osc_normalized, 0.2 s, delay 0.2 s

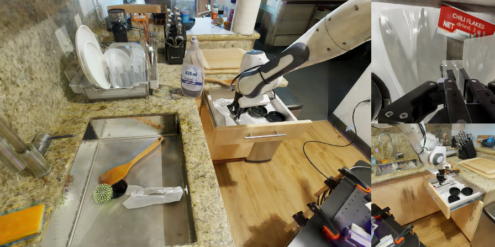R 669 -28 61, -1 0 -100, 40 92 0, 12. Camera 262 617 680, 58 -44 -68, -59 -81 2

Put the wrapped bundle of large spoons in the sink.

[-0.016, 0.010, 0.013, 0.000, 0.000, 0.000, 0.99]
